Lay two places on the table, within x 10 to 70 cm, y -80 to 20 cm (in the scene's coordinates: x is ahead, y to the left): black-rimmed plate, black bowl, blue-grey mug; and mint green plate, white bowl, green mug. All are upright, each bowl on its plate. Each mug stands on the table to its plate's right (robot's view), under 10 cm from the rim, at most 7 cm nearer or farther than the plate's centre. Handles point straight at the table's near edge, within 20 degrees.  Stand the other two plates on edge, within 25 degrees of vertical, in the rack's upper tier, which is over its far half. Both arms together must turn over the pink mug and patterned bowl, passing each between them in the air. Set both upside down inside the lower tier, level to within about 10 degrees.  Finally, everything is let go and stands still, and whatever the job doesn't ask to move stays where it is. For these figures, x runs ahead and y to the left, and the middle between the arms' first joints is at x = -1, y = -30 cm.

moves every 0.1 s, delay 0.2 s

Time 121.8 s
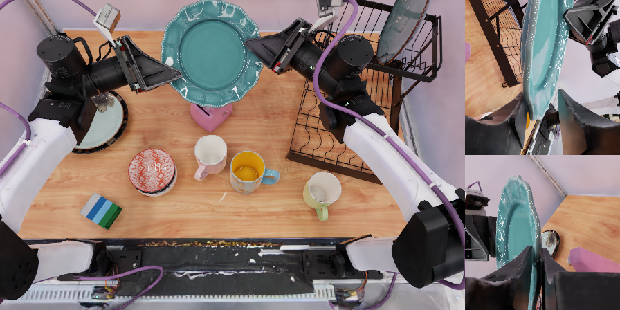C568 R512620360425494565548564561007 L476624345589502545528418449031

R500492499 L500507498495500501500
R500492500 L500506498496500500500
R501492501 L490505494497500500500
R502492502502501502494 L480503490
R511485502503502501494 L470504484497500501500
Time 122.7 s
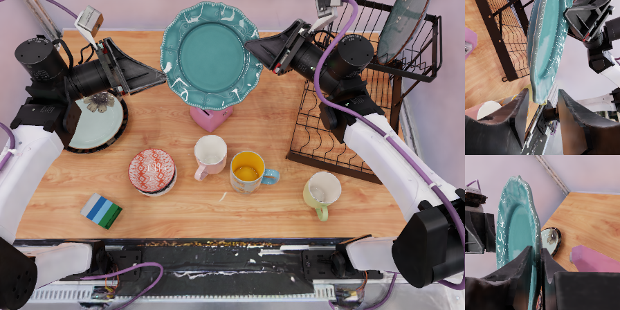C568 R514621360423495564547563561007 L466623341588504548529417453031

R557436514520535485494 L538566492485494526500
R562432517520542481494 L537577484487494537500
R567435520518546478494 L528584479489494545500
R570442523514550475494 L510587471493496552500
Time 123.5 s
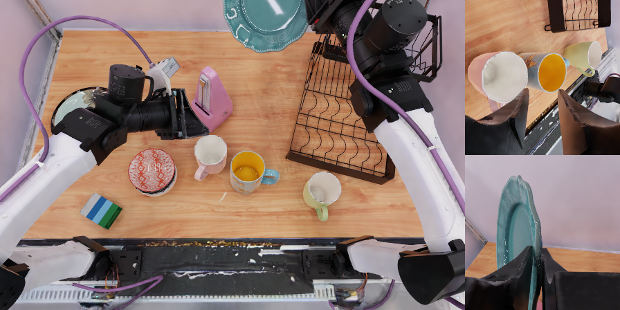C568 R542593372476491597593525525007 L488654323568562538573442464031

R577466522495549468494 L451543463507516556500
R575481515493545472494 L446531468508519555500
R571492509491541475494 L443521472510521554500
R569514504490535479494 L447514479510520549500
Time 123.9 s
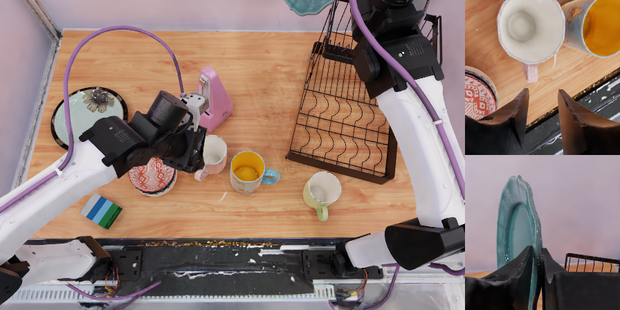C568 R559582381515493599599498485007 L483665310538586533584482449031

R570526503490531480494 L449510485509518544500
R562528503493523485494 L458517493507513533500
R551526505496517489494 L467523500505508525500
R531508501500510493494 L475521503504504517500
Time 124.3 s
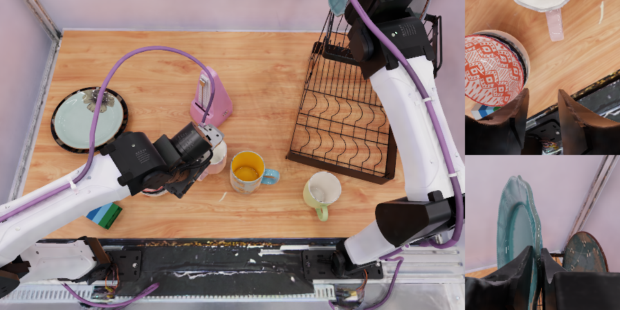C568 R576592384541499591589477460007 L474668302512593535572516433031

R517492499504505496494 L481518502502503513500
R509485498506503497494 L488511503502502509500
R509486498505503498494 L490509503502502507500
R507489498503502497494 L490509502501501507500
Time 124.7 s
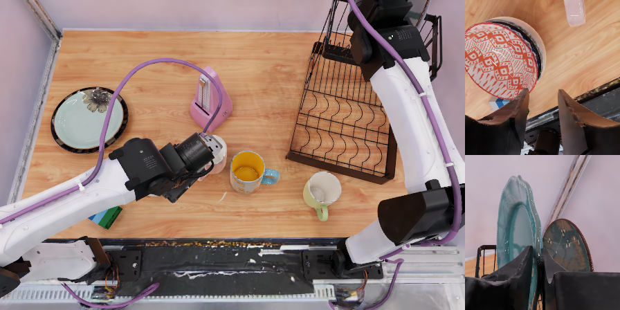C568 R582596385547500588585472455007 L471671302504593537569524432031

R508491497502502497494 L489510502501501507500
R507493497502502498494 L491508501501501506500
R506494497 L494505501500501505500
R506496498 L497502501
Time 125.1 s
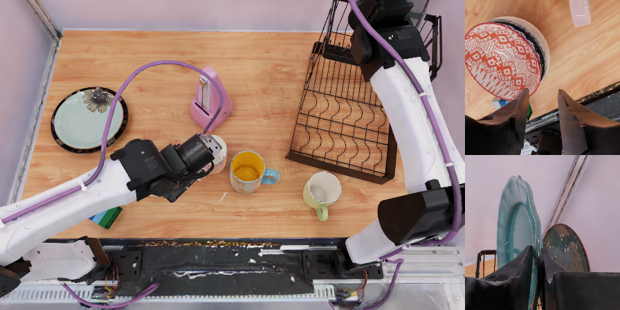C568 R582595385547497588584472454007 L469672302502593537568526431031

R504498498
R502499498
hold
hold
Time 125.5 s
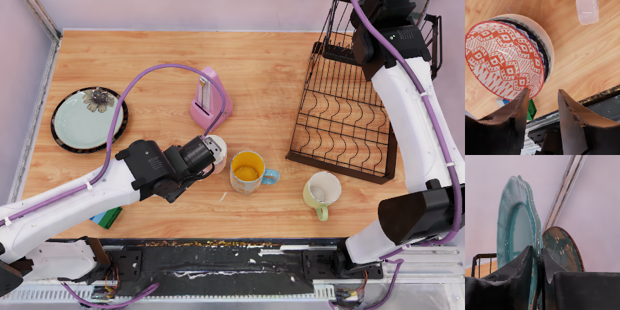C568 R584594385548496587583472452007 L468674303499593537566529431031

hold
hold
hold
hold
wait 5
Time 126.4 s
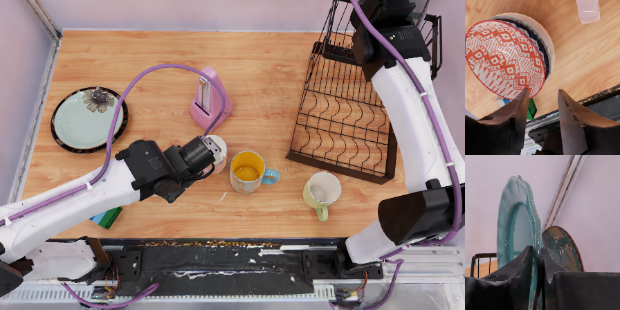C568 R584594385549496587583471452007 L468674302498593537566529431031

hold
L502499500
L502499500
R499504495500503499494 L500506502
R499510491500506498494 L498513504
R499515488501509497494 L497521505
R499515487502510497494 L495528505
R497510491503508497494 L495527506
R498504494504505498494 L497524506
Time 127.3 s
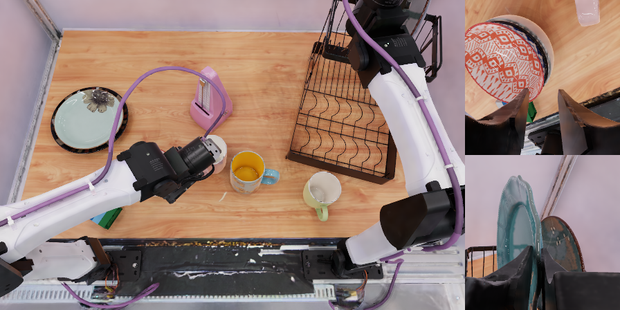C568 R585600382553497584580469449007 L467677303498593537566529431031

R500500495504504499494 L500517505
R500500496504503499494 L500512503
R499501496503502500494 L500509502
R498504498 L499508501
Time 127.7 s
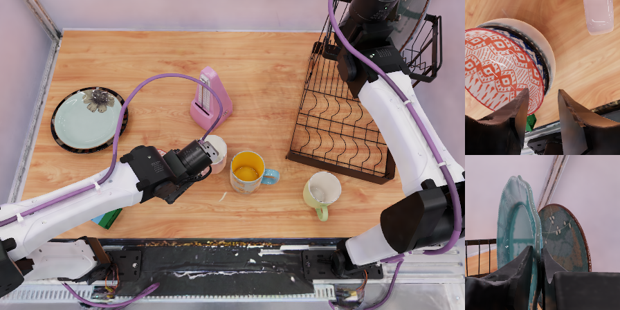C568 R585604381557495582577468445007 L467681304499593538566529431031

R496511499 L498508500
R494517500 L497508500
R494521501 L497507499
R494522502 L499505500
